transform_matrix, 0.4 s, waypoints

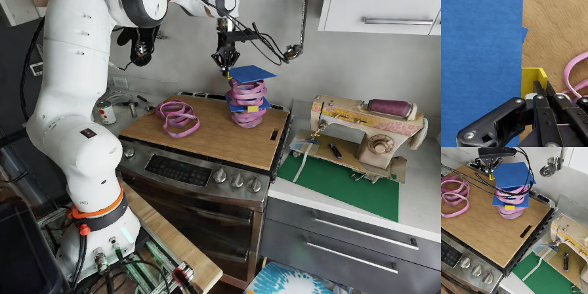R 669 148 324, -2 2 -100, -95 33 2, 5. Camera -78 -518 646, 59 56 -59, 68 -73 -2
matrix: -0.326 -0.945 -0.019 0.669 -0.945 0.326 0.015 0.148 -0.008 0.023 -1.000 0.324; gripper: 0.005

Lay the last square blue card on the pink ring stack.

matrix: -0.325 -0.945 -0.017 0.671 -0.946 0.325 0.015 0.146 -0.009 0.021 -1.000 0.293; gripper: 0.000
